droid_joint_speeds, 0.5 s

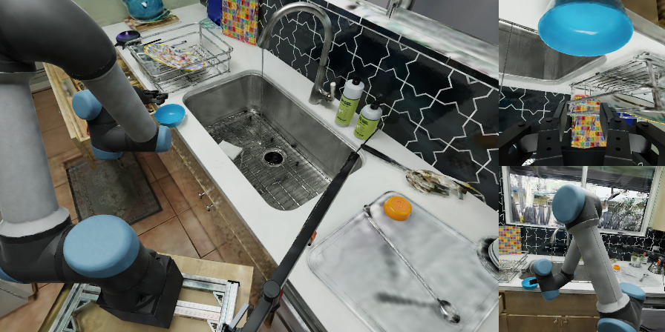R joints -172 -59 131 -222 -112 -170, 577 121 143, 84 -26 -47, 28 96 -4, 34. Camera -179 -315 734, 63 10 -77, 15 -99 0

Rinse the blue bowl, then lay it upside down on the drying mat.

[0.13, 0.22, -0.01, -0.24, -0.01, -0.43, 0.60]
